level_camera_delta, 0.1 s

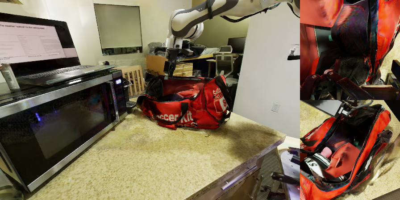R 101 189 793, -15 99 0, -42 -6 -91, 87. Camera 406, -2 37 93, 100 5 0

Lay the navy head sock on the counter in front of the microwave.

R527508504508491500501
